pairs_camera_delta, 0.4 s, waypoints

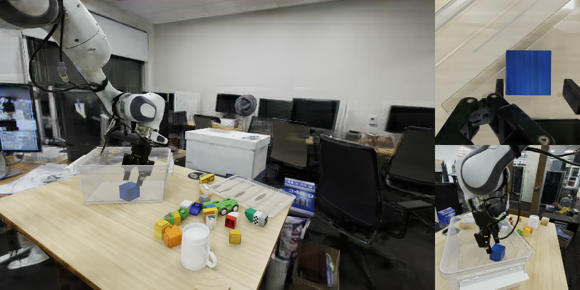R -326 141 804, -25 97 -8, -87 -18 46, 70. Camera 412, 6 -97 -24

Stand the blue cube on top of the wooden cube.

position x=-5 y=+28 z=-3 rotation rx=+0.8 ry=+0.3 rz=-0.8 grip=+1
